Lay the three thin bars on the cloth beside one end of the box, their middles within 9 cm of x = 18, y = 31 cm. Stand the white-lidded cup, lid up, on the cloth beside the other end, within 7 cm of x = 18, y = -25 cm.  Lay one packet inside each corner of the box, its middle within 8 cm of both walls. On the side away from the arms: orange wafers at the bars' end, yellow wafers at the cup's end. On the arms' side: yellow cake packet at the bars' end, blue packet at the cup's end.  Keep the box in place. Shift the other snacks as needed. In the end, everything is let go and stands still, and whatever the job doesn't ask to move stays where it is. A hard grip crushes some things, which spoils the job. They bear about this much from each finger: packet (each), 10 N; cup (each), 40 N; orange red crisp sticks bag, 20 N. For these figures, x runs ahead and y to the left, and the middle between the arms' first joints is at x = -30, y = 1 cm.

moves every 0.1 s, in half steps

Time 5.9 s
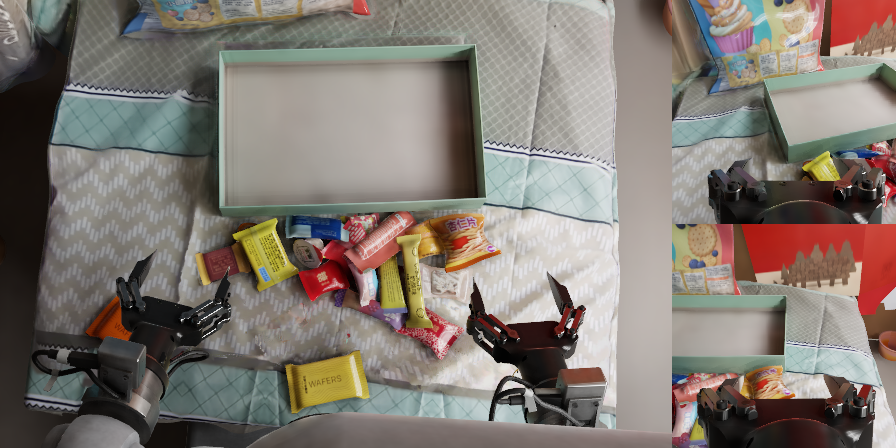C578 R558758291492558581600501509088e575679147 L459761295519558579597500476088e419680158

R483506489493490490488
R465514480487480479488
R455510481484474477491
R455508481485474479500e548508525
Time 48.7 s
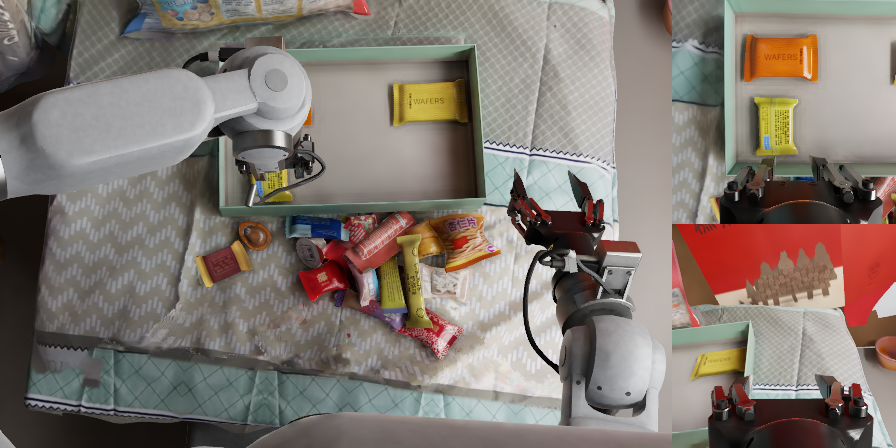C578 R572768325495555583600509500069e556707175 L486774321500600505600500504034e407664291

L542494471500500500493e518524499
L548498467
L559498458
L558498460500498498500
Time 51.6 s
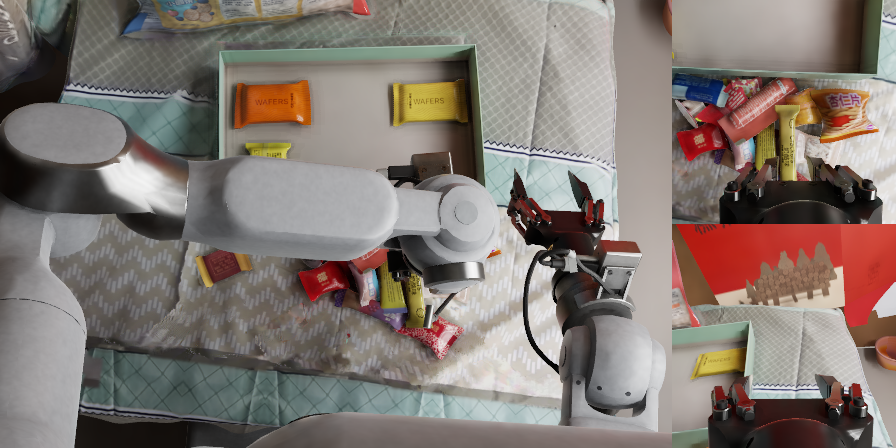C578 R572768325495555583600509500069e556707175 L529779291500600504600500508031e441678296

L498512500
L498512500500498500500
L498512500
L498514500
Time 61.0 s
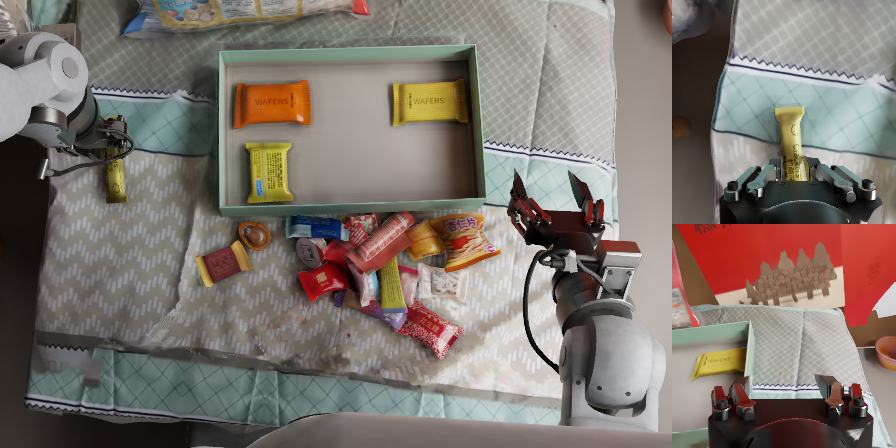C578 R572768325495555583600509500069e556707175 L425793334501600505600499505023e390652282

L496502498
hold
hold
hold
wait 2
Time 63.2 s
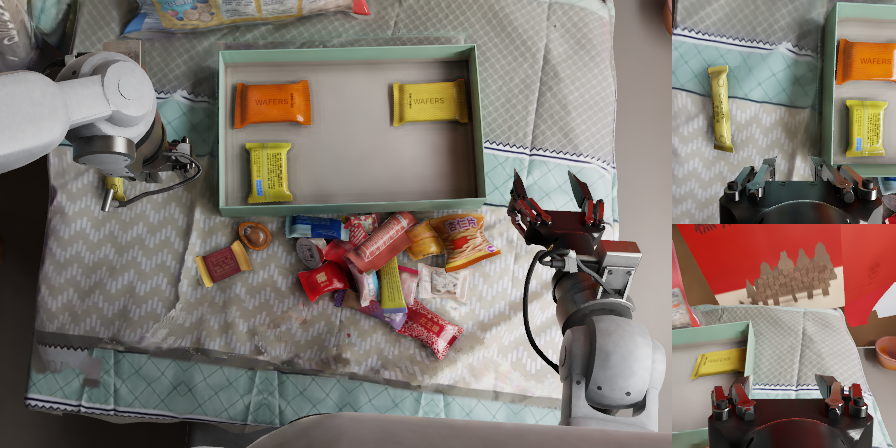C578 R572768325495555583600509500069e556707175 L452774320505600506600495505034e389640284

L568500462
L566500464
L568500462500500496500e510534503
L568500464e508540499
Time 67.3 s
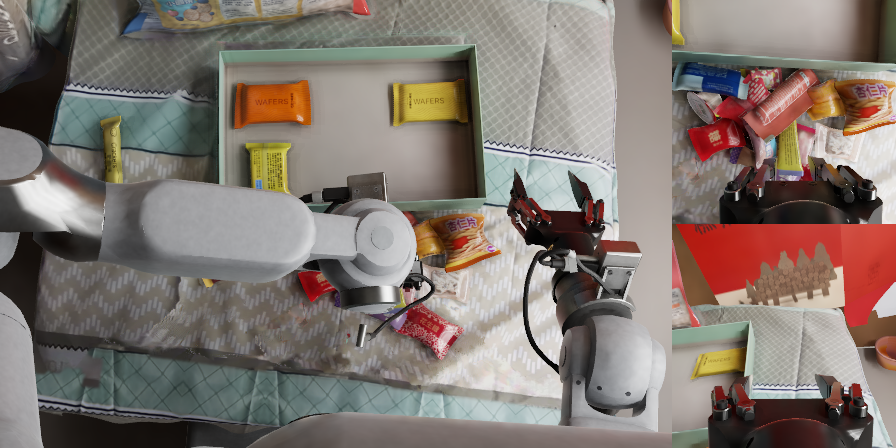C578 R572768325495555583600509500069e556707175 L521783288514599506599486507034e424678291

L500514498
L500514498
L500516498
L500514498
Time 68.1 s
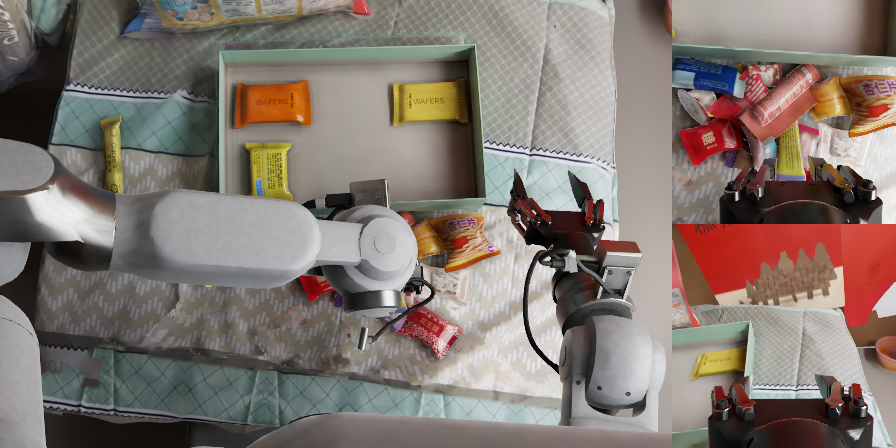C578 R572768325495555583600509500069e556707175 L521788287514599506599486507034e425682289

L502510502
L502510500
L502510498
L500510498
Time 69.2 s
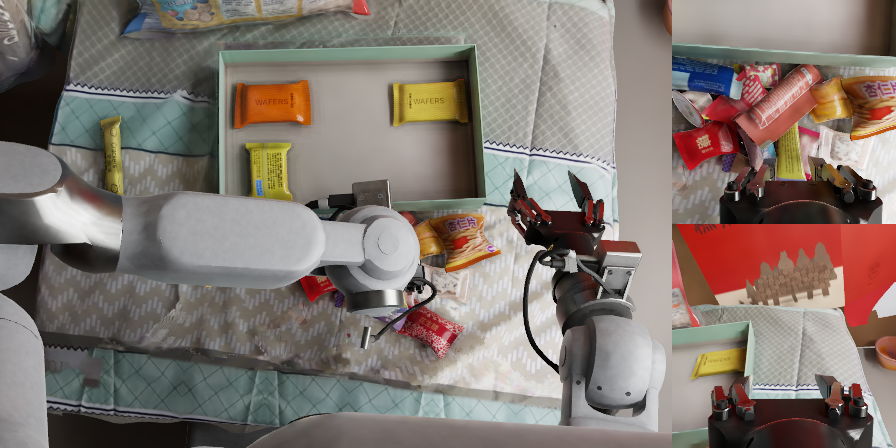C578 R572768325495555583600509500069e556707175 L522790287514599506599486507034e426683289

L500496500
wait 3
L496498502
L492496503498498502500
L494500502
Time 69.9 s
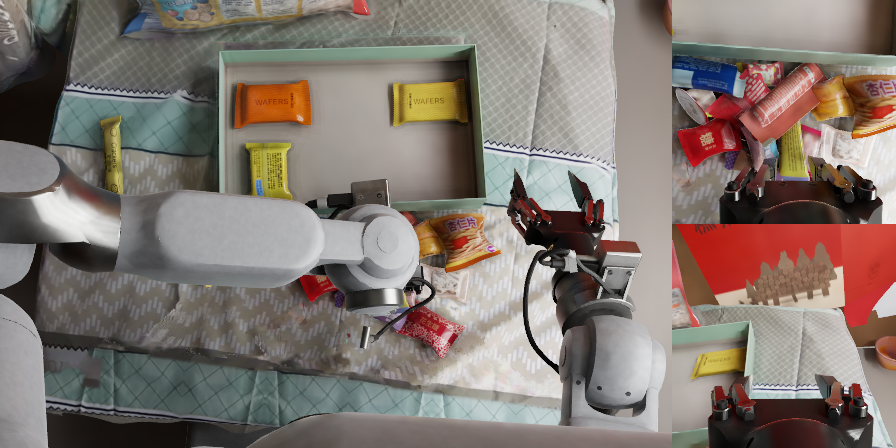C578 R572768325495555583600509500069e556707175 L521790287513599505599487507034e426682289

L500504502
L500508500
L502510498
L500508496
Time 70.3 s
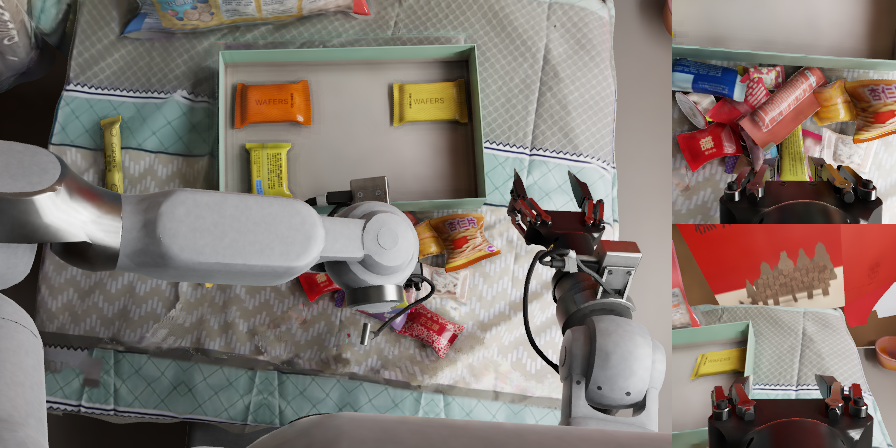C578 R572768325495555583600509500069e556707175 L521791288513599505599487508034e426682289

L500506494
L502504496500500500495
L502504496500500500495
L500502494500502500494
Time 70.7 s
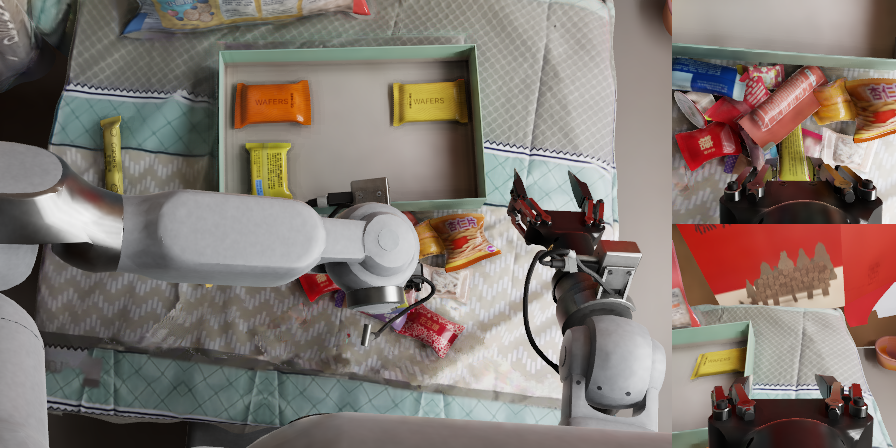C578 R572768325495555583600509500069e556707175 L521791288513599505599487508030e426683289

L500502496500500500495
hold
hold
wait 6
L501494486500500500495
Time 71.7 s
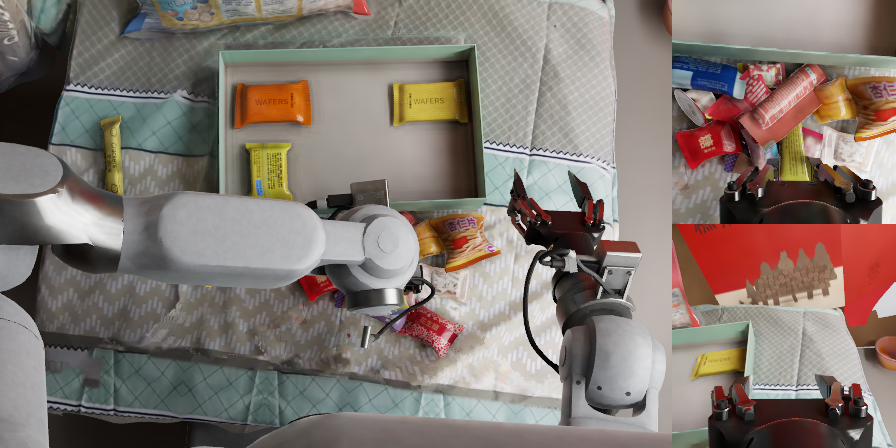C578 R572768325495555583600509500069e556707175 L521791287513599505599487508027e426683289

L502488472500500500495
L502482462498502500495
L502482462498502500507
L500460468
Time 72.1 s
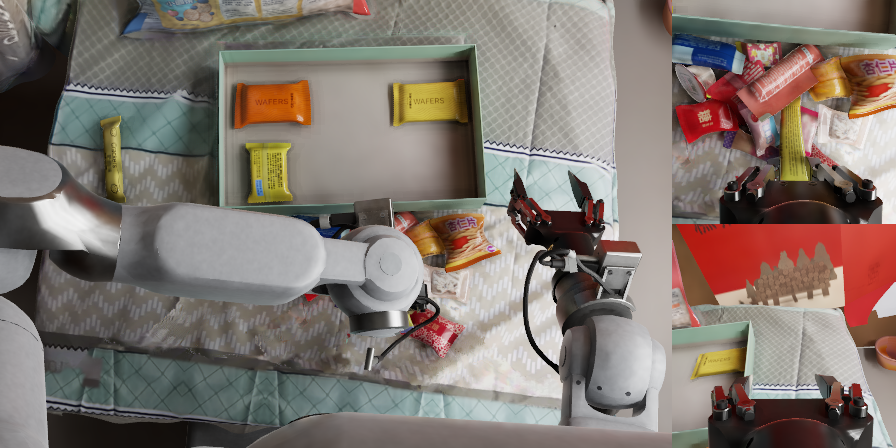C578 R572768325495555583600509500069e556707175 L522787280513599504599487508025e425683288

L500440472e484496497
L503426490e484488503
L506424500
L502454506
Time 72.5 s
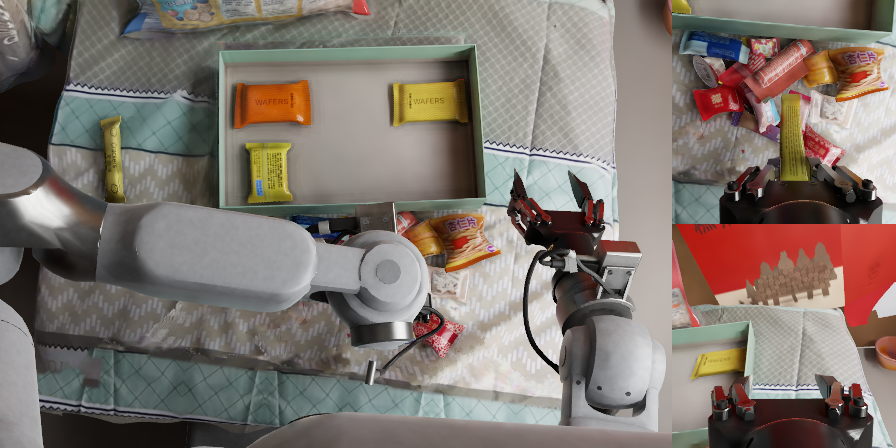C578 R572768325495555583600509500069e556707175 L522774277513599504599487507025e423681289

L503482508
L496498504
L498498506
L498498506
L498498506
L498498504
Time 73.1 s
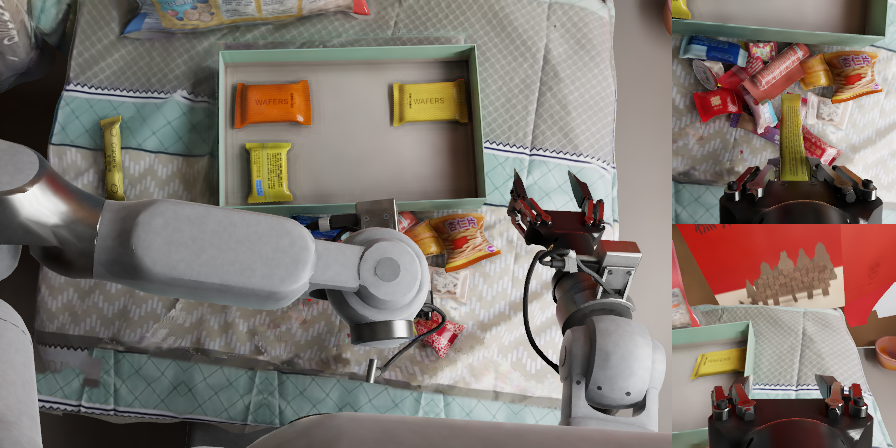C578 R572768325495555583600509500069e556707175 L522773277513599504599487507025e422680289

hold
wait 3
L477492514
L456486527502500502500
L444484538
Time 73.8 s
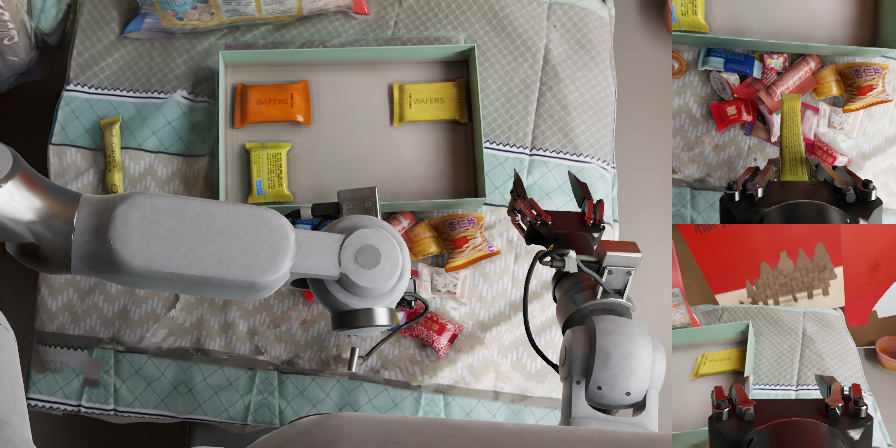C578 R572768325495555583600509500069e556707175 L516772281512599505599488507025e417677289

L444484536502502502500
L442488538504500504500
L444490538
L442496536502502502500e455464493
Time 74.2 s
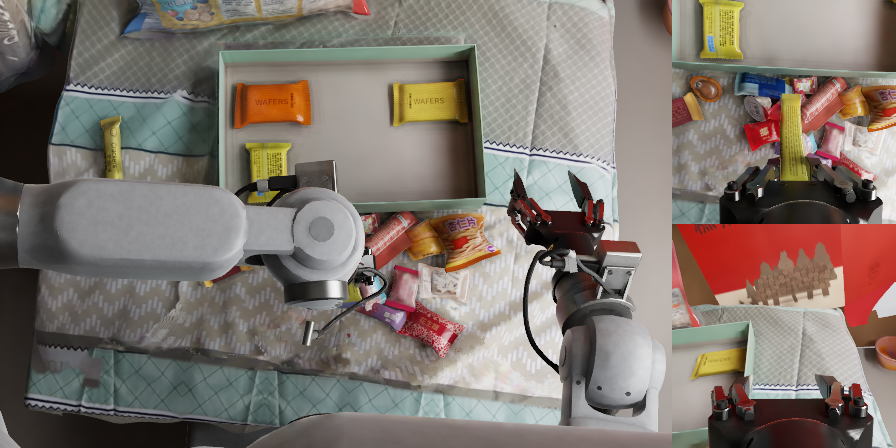C578 R572768325495555583600509500069e556707175 L504770289510599507599489507025e408671287

L438498538e457464493
L438502536502502504500
L438504534
L440504536502500504500
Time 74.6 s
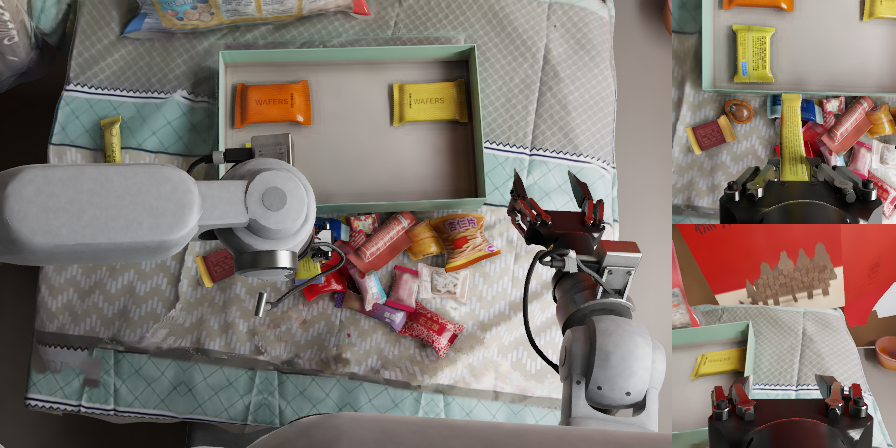C578 R572768325495555583600509500069e556707175 L491770296508599507599491505025e399664285

L436504538
L438504538502500502500
L434504538504500504500
L436504536e466490472
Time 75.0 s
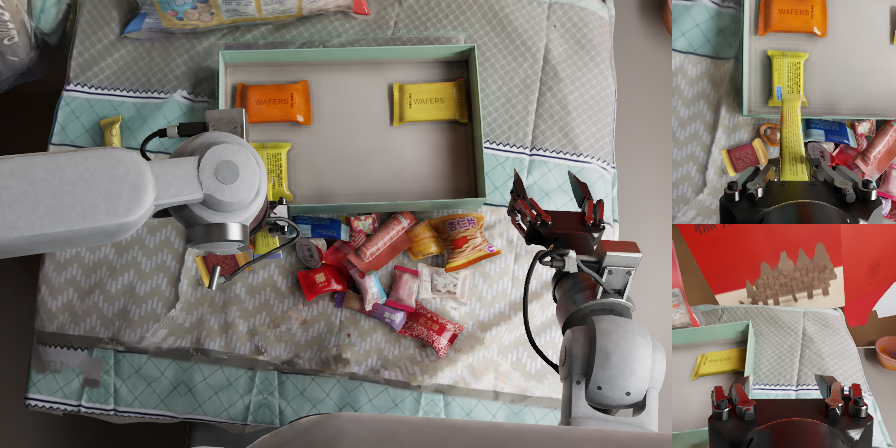C578 R572768325495555583600509500069e556707175 L480770303507599509600493505025e392660281

L438504536502500504500e470492472
L438506536
L440506536502500502500
L436504540502500504500
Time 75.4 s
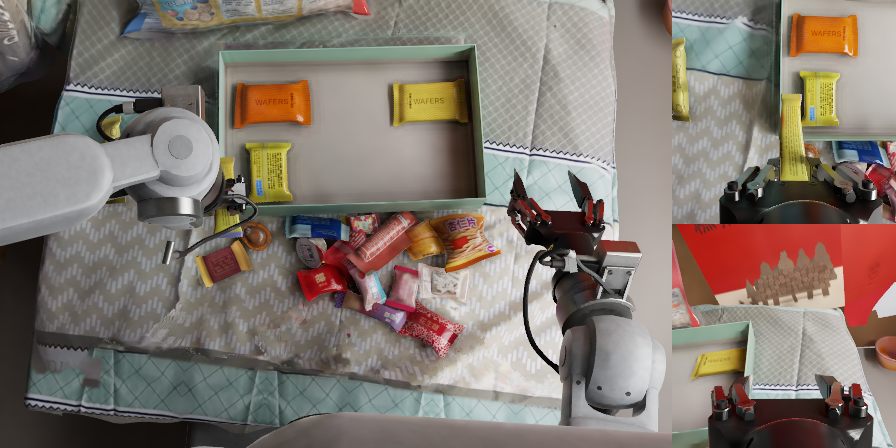C578 R572768325495555583600509500069e556707175 L466771311505599511600495505025e386657276

L436502538502500504500
L436502538502500504500
L436504536502500504500
L436506538e485494481
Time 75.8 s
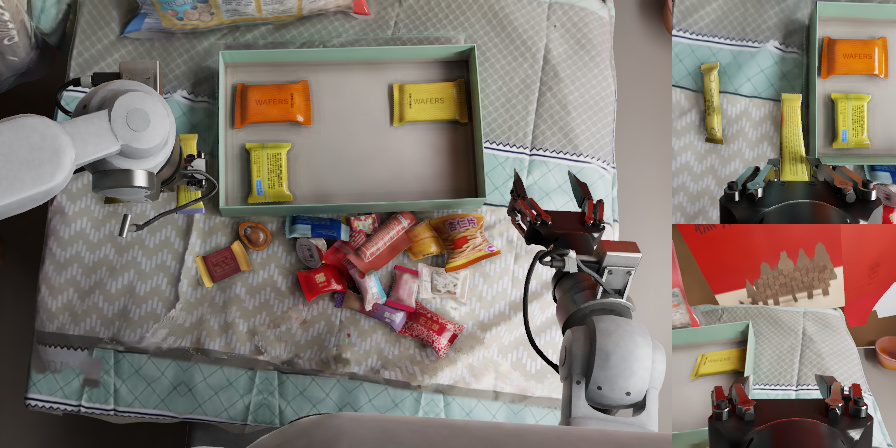C578 R572768325495555583600509500069e556707175 L455771318503599512600497504025e383654273

L434506536502500504500e485496481
L436514536
L442522532500500504500
L446538528
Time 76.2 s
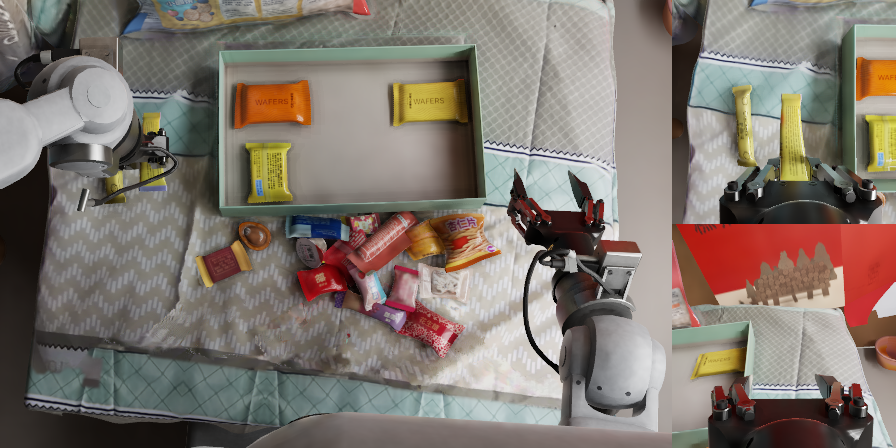C578 R572768325495555583600509500069e556707175 L442773327500599514600499503025e380653270

L457552519500500504500
L474540504
L488538497
L494542500
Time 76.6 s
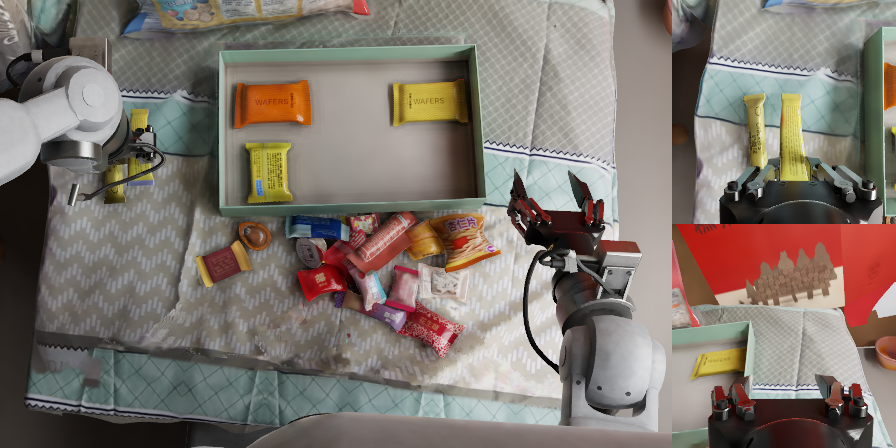C578 R572768325495555583600509500069e556707175 L437781330499599514600500504025e382655271

L494546494e513506515
L494534494e511500515
L496526498
L498522500
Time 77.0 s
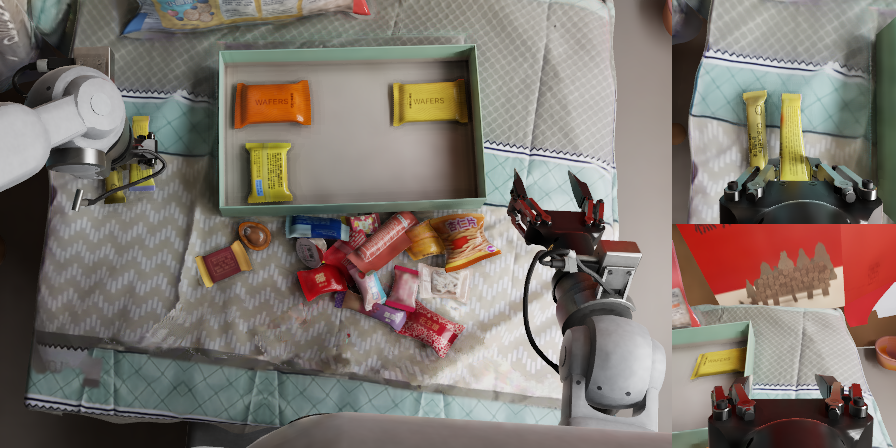C578 R572768325495555583600509500069e556707175 L436787330499599514600500504025e384656274

L500522496
L499522492
L502520494
L502520494e509496513
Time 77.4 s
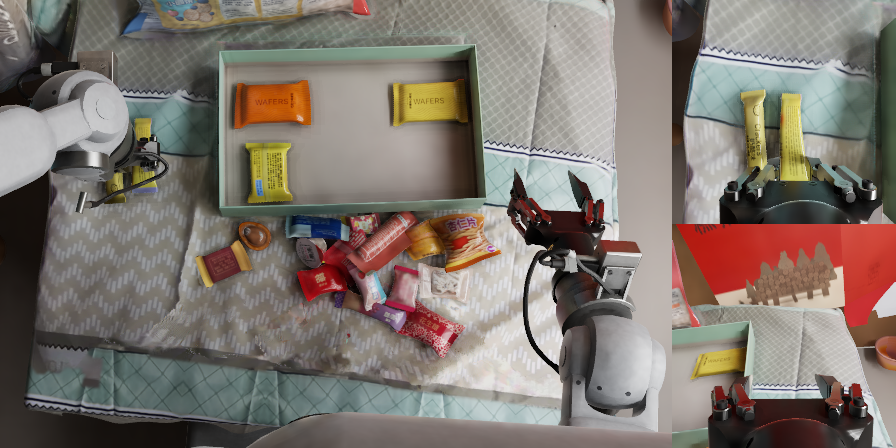C578 R572768325495555583600509500069e556707175 L436790330499599514600501504025e385658274

L500520494e509494513
L498510498
L498504498
hold
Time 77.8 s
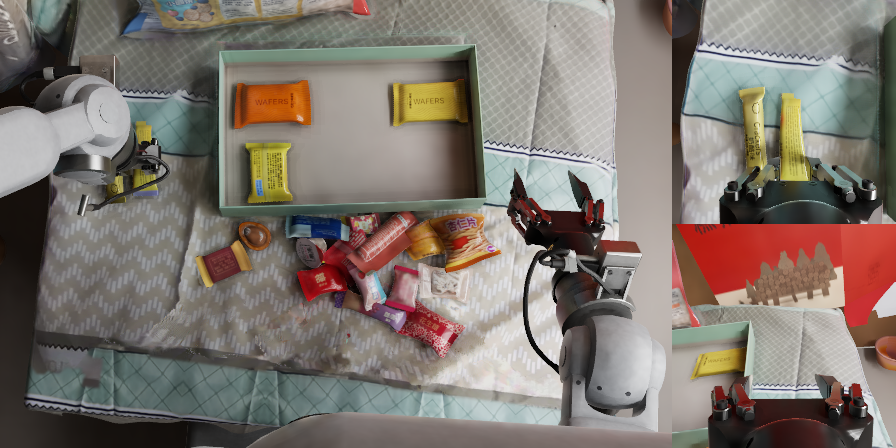C578 R572768325495555583600509500069e556707175 L436792329499599514600501504025e386657276

hold
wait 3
L502502498500500500514
L502500500500500500511
L502474496500500500507
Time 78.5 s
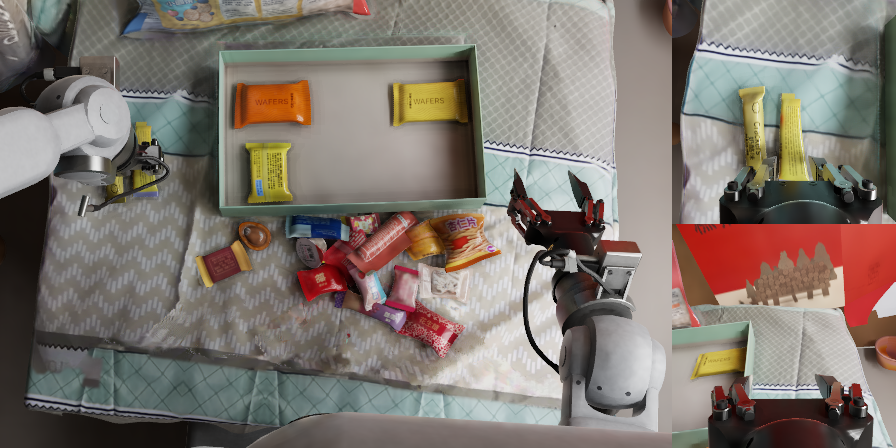C578 R572768325495555583600509500069e556707175 L436791329499599513600501504036e386656276

L502448494
L504424496500486496500
L512410493497472490500
L533434484497470490496
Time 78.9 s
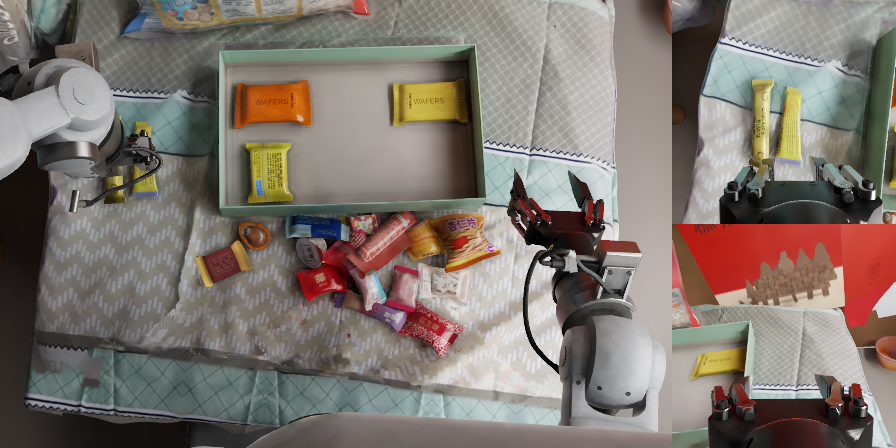C578 R572768325495555583600509500069e556707175 L437778326500599511598498517036e381651272

L553464477497472492500
L547486475498484494500
L544494473498486496500
L552498467496478496500
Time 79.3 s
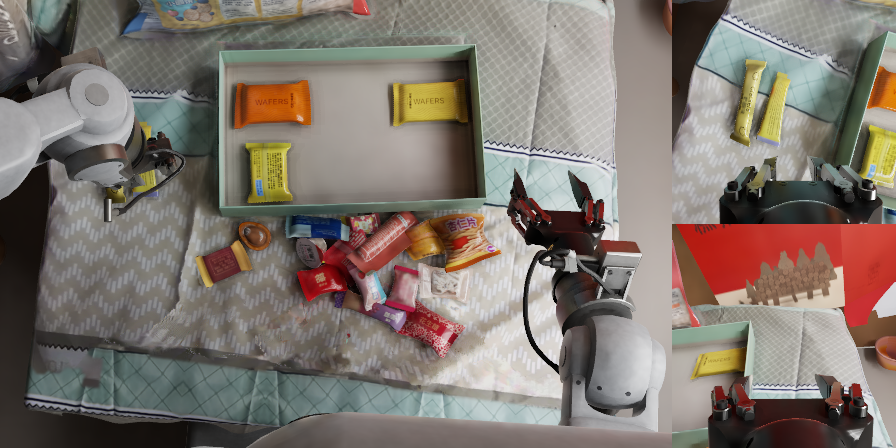C578 R572768325495555583600509500069e556707175 L445774322502599510595495531033e381651271

L566498462496478494500
L564498462496480494500
L562500460494480494500e510540493
L564500460494478494500e511548489
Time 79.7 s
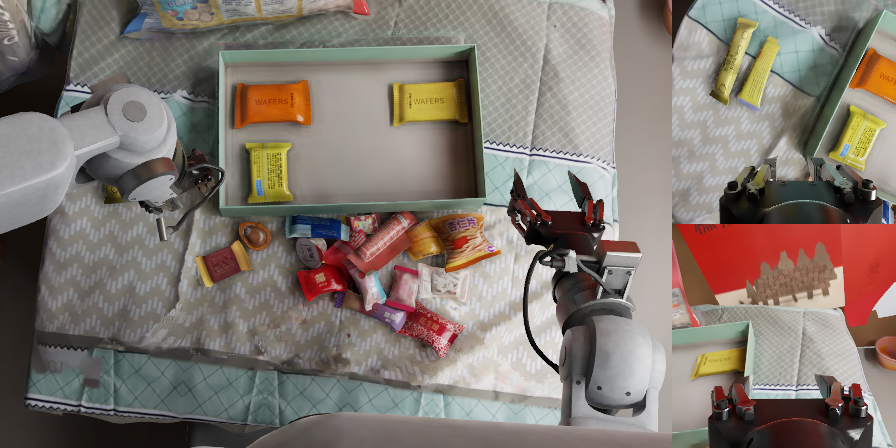C578 R572768325495555583600509500069e556707175 L459774315504600507587493548033e383657272

L566500460494476492500
L566498462494478492500
L562498462494480494500
L562498460494480496500e519556487
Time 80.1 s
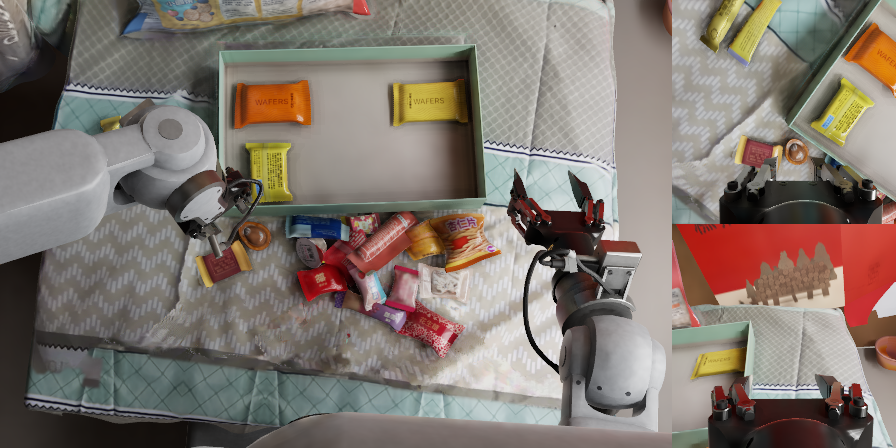C578 R572768325495555583600509500069e556707175 L471774308506600504578492562033e387664273

L562498460494478496500e521566479
L568500460494476492500
L564498462494478494500
L562498462494478496500
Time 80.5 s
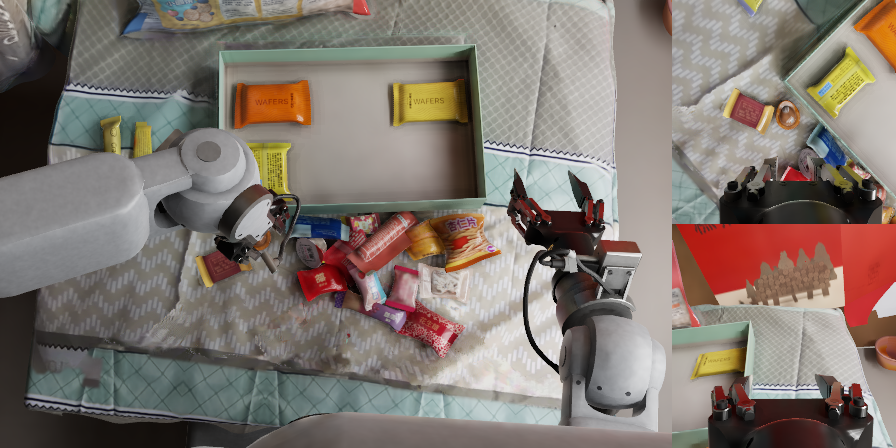C578 R572768325495555583600509500069e556707175 L484773301509600502565493575033e392675270

L564498460494478494500e531562478
L562498460492478495500e534570468
L563498456492478495500
L562498464494478496500
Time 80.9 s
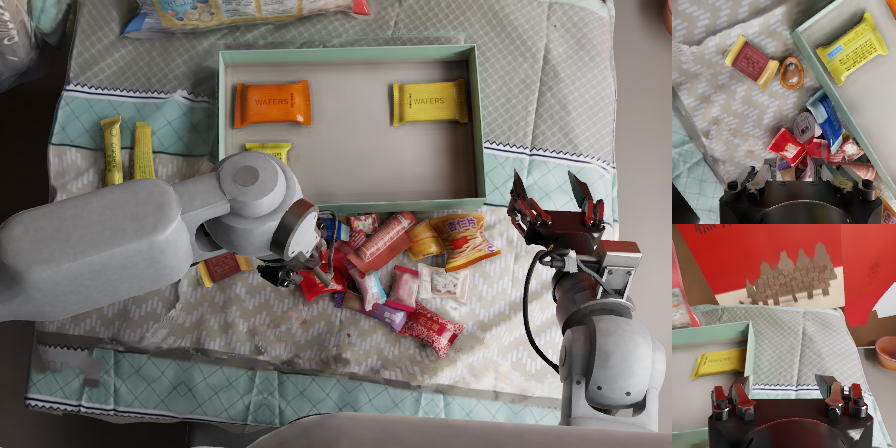C578 R572768325495555583600509500069e556707175 L496773293511599499552495585033e398685267

L539498475496488496500
L529506480496488496500e522540473
L529512482494484498500e528548466
L534512474492484497500
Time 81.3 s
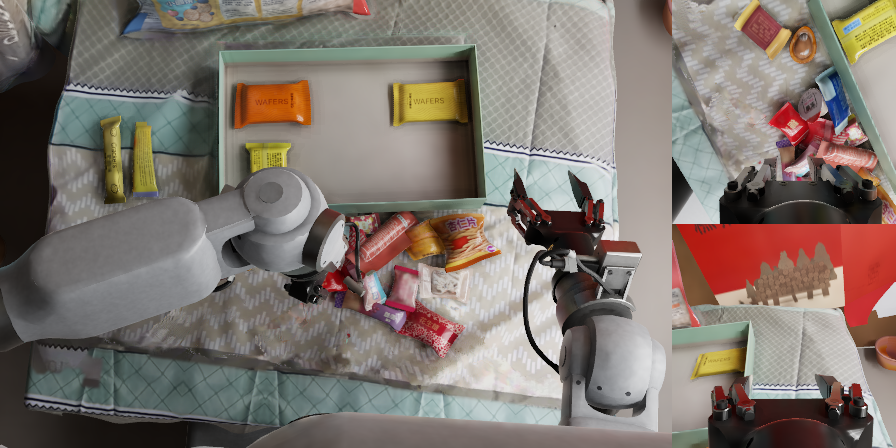C578 R572768325495555583600509500069e556707175 L503774289513599497543497590033e403692263

L521508487496488498500
L512514493498492500500
L510516497498492498500
L506516496496492498500e512524473
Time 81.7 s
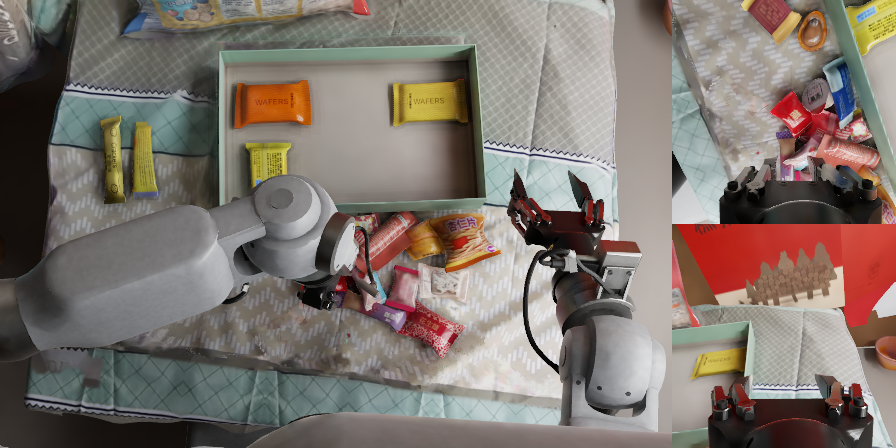C578 R572768325495555583600509500069e556707175 L506777288514599496538498593033e406696261

L504514496496494500500e512524473
L506514494496494500500
L506514496498494498500
L504514498498494498500
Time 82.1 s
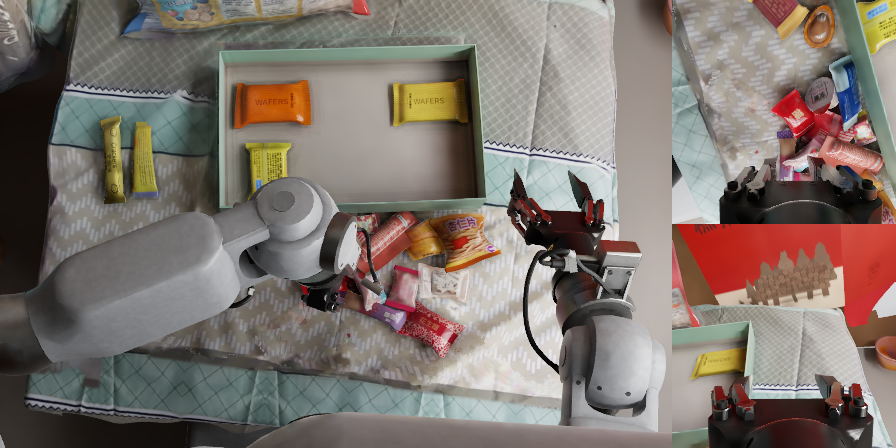C578 R572768325495555583600509500069e556707175 L507780288515599495534500594033e408699258

L502508496
hold
hold
hold
L500506500
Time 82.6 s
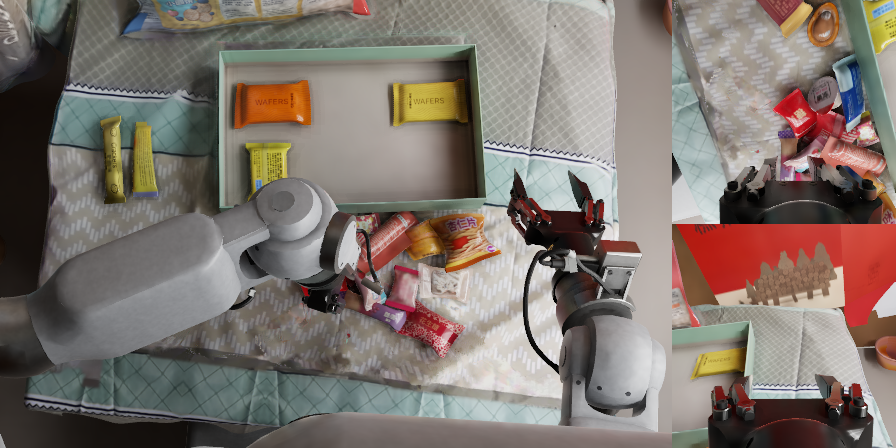C578 R572768325495555583600509500069e556707175 L507780288515599494533500594033e408699257

L500512500
L500512498
L500512498
L500514500e509514483
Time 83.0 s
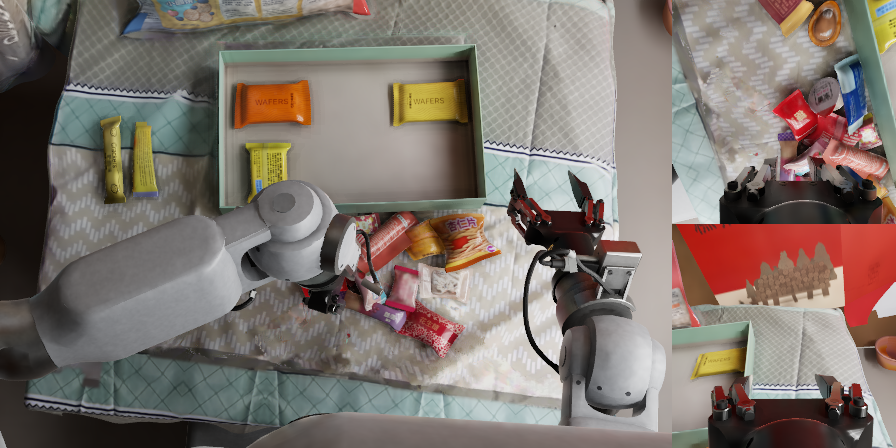C578 R572768325495555583600509500069e556707175 L507783288515599495533500594033e409700256

L500514500e509514481
L502514496
L500514498
L500512500
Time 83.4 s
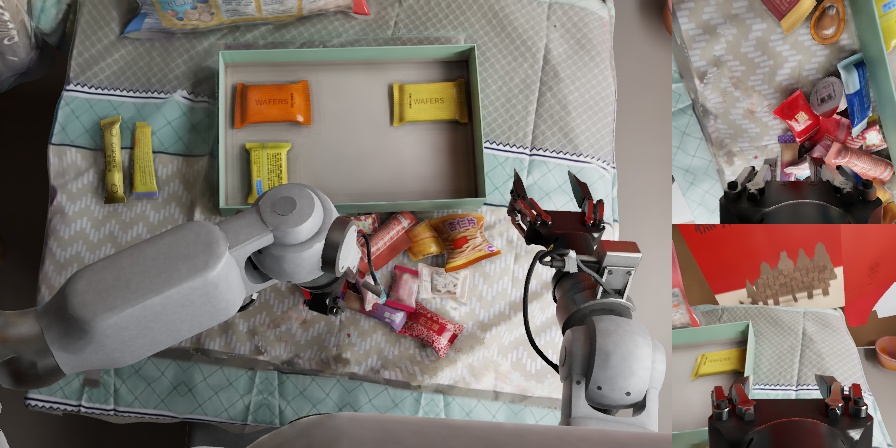C578 R572768325495555583600509500069e556707175 L507785287515599494533500594033e410702253

L500512500
L502512500e511514483
L502512500e513514481
L504512496
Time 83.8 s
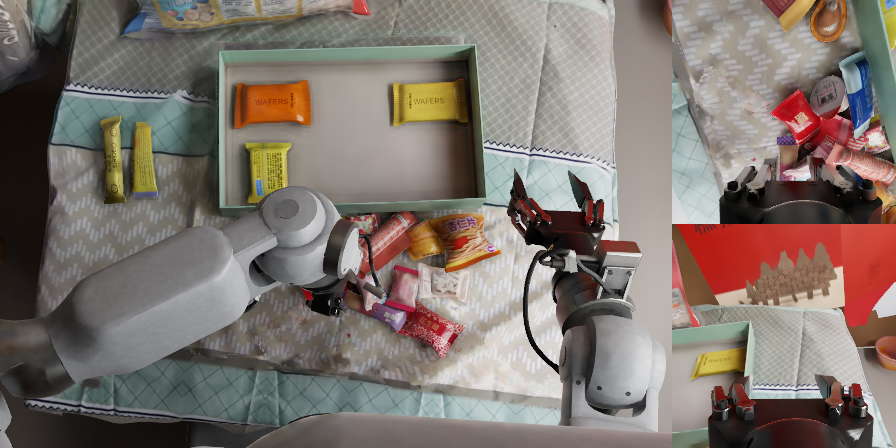C578 R572768325495555583600509500069e556707175 L508788287515599494533500594033e412704251

L500514498
L500512500
L502512500
L502514500
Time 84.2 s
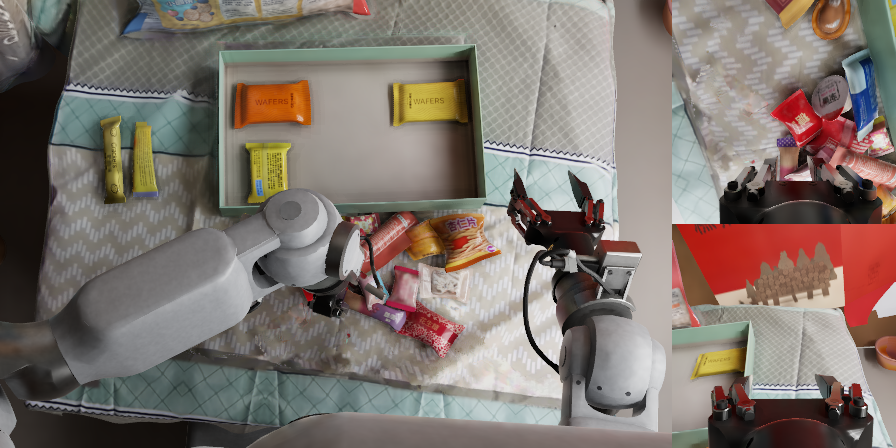C578 R572768325495555583600509500069e556707175 L508790287515599494533500594033e413705250

L500514498e511512481
L500512498e513512479
L504508496
L500508500
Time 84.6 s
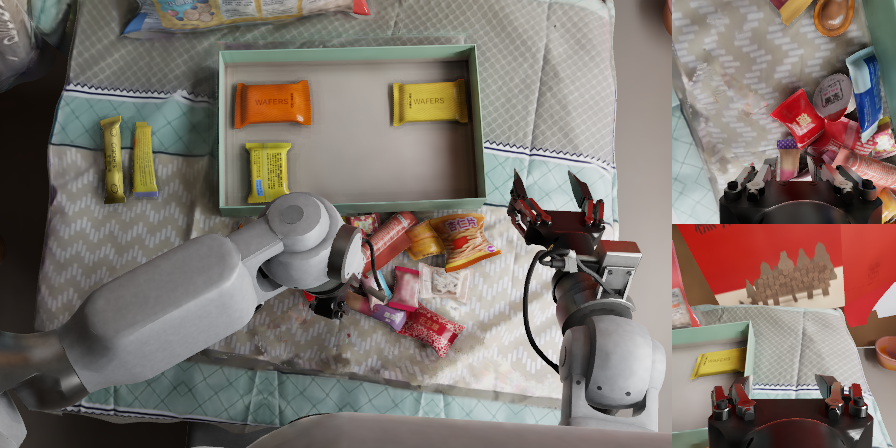C578 R572768325495555583600509500069e556707175 L509792287515599494533500594033e415707248

L500508500
L500506500
L500506500
L500506500e507508488
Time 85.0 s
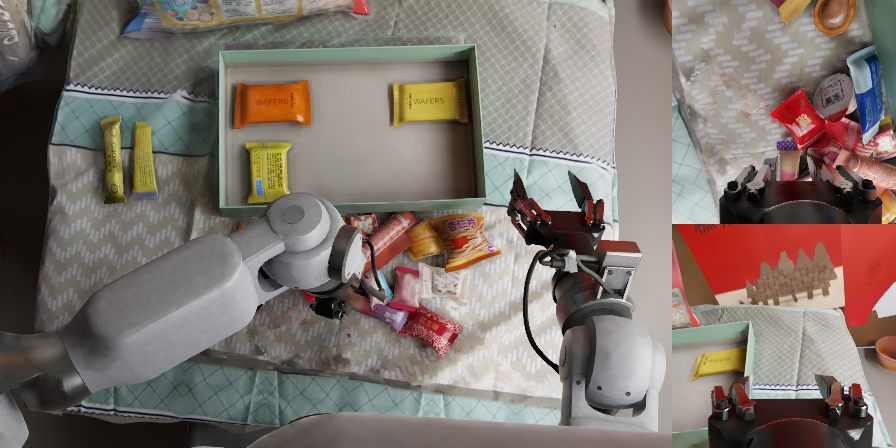C578 R572768325495555583600509500069e556707175 L509793287515599494533500594033e415707247

L500500500
L500500500
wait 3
L498500500
L498500500500500500495
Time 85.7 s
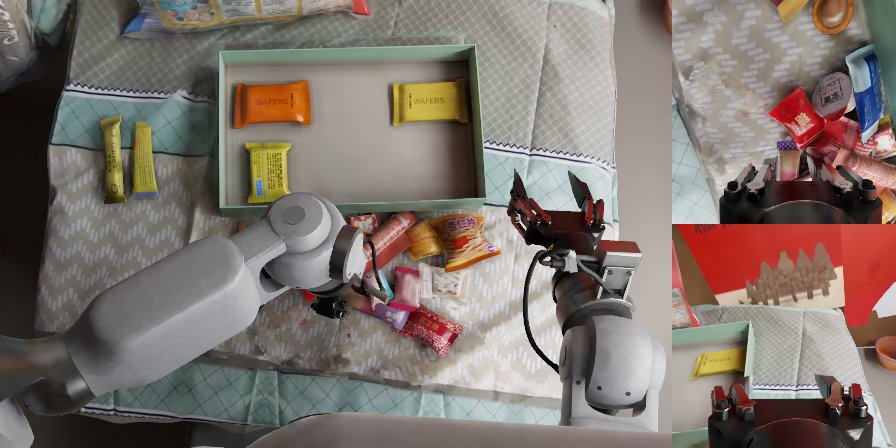C578 R572768325495555583600509500069e556707175 L509793287515599494533500594032e416708246

L498500500500500500495
L498500500500500500494
L498500500500500500494
hold
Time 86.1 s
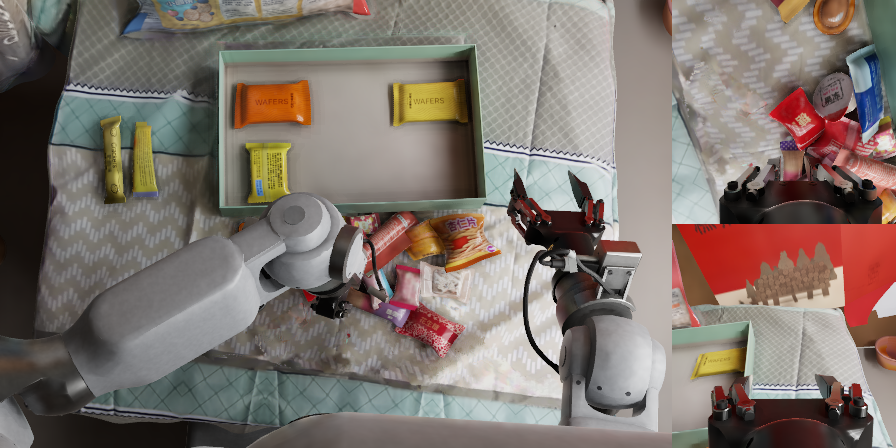C578 R572768325495555583600509500069e556707175 L509793287515599494533500594025e416708246

hold
hold
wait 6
L502500500500500500495
L502500500500500500495
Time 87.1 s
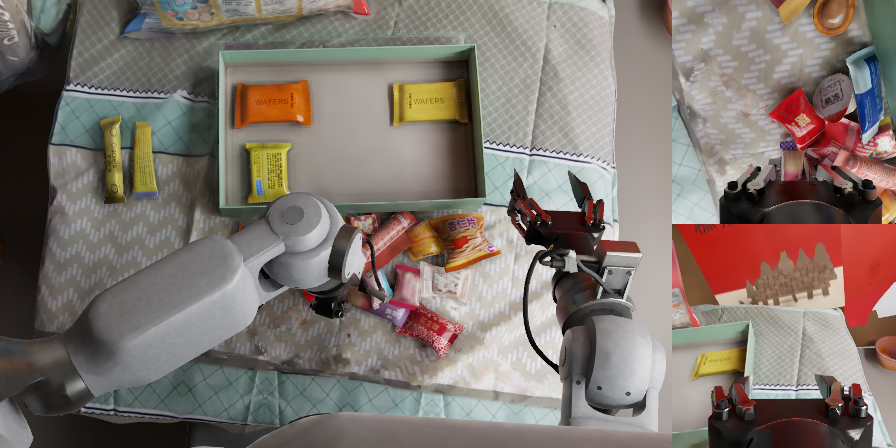C578 R572768325495555583600509500069e556707175 L509793287515599494533500594023e416708246

L502500500500500500495
L502500500500500500507
hold
hold
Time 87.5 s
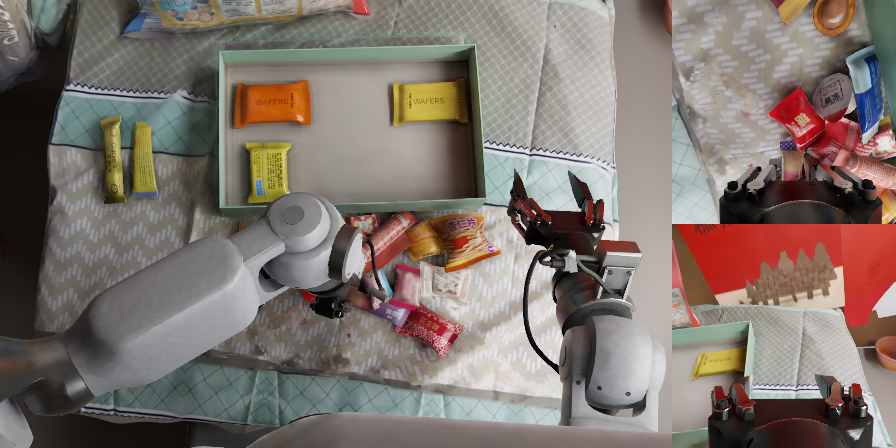C578 R572768325495555583600509500069e556707175 L509793287515599494533500594023e416708246

hold
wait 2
L495486484
L490472469
L492444472
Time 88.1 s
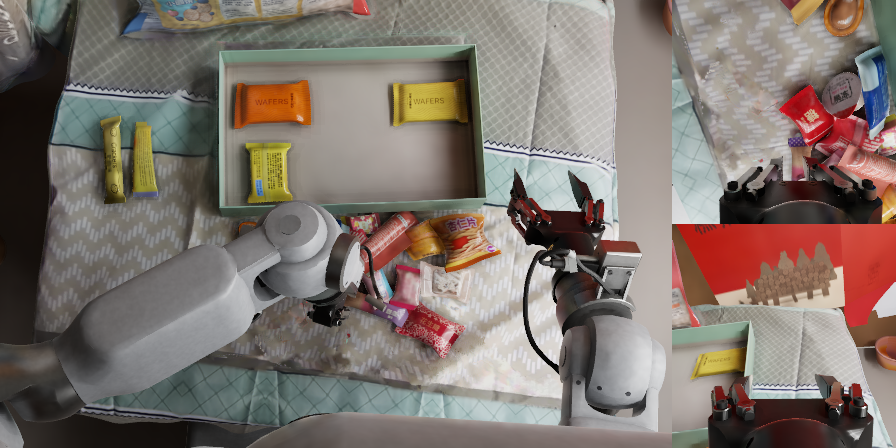C578 R572768325495555583600509500069e556707175 L508789283515599494533501595021e414707245

L497422488500502500507
L502414504e489490513
L500500500500500500500
L500500500500500500507
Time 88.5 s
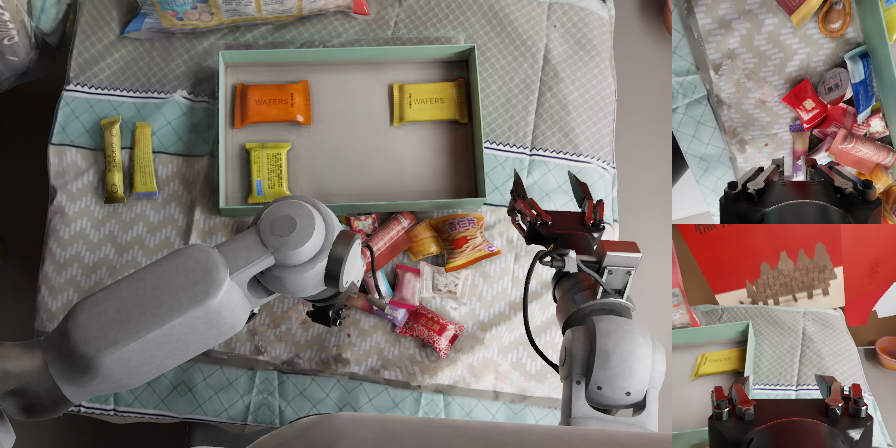C578 R572768325495555583600509500069e556707175 L508781282514599494533501594018e412706246

L491492489
L503482508
L498498504500500500519
L498498504500500500519
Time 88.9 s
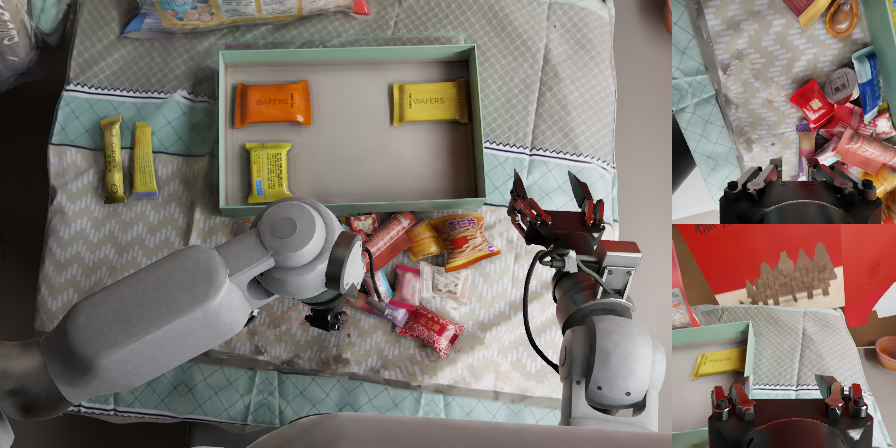C578 R572768325495555583600509500069e556707175 L507779282514599493534502594027e412706246

L498498504500500500513
L498498502
hold
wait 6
L500504506
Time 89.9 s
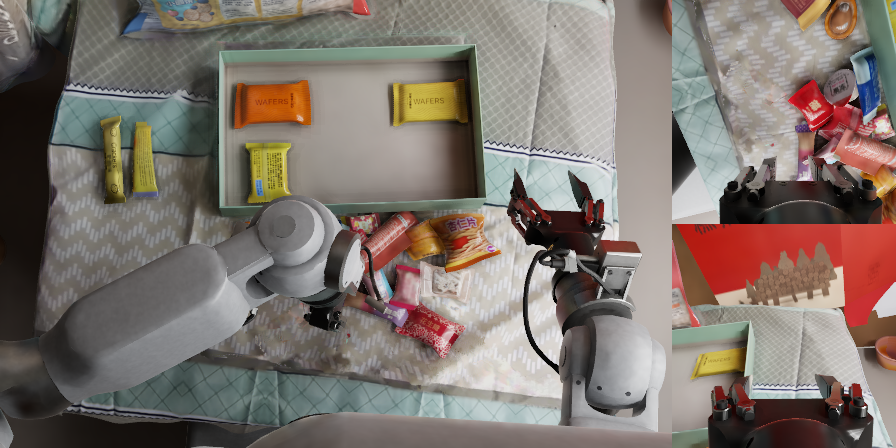C578 R572768325495555583600509500069e556707175 L507779282514599493534502594035e412706246

L499506510
L499508512
L501508512502498500500
L503508512
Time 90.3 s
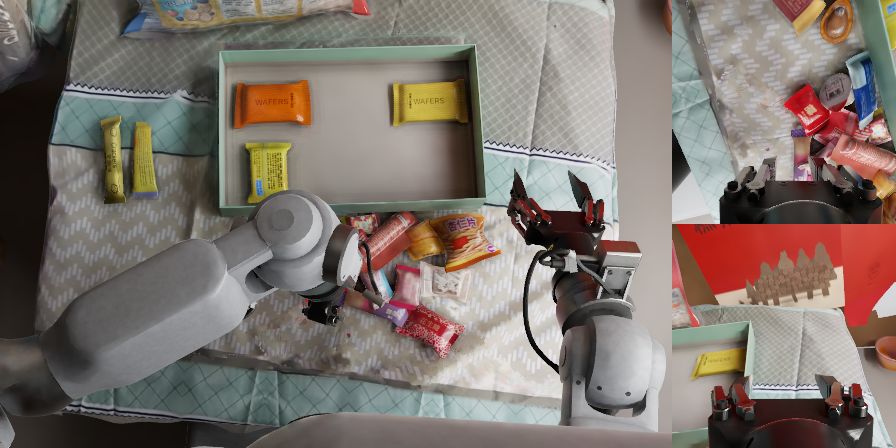C578 R572768325495555583600509500069e556707175 L507781284514599493533502594035e412706247

L503508510
L503510510
L501510512
L501508512502498500500
